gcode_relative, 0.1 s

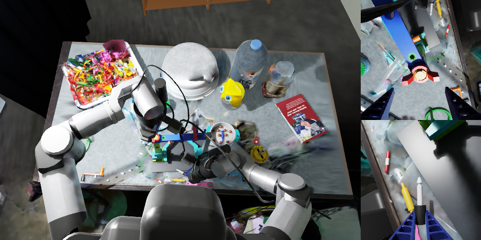R 334 -47 54, 4 58 -81, 89 -39 -23, 15. L 423 88 323, -3 -8 -100, -95 31 1, 70. Camera 39 -12 1326, 40 0 -91, 5 -100 2

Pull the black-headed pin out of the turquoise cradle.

T1 G91 G1 X1.2 Y-9.0 Z-3.1 A-1.6 B-1.7 C3.7 S0.0
T2 G91 G1 X0.0 Y0.0 Z0.0 A0.0 B0.0 C0.0 S70.5
